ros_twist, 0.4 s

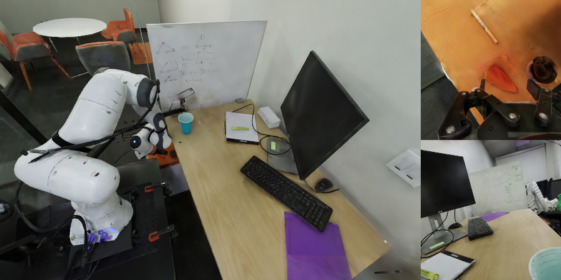R 213 471 -180, 30 41 -86, 85 -52 5, 82. Camera 250 -332 800, 26 62 -74, 94 -32 7

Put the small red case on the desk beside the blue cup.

twist: {linear: {x: 0.000, y: 0.000, z: -0.001}, angular: {x: 0.01, y: 0.00, z: 0.00}}
gripper: {position: 0.082}
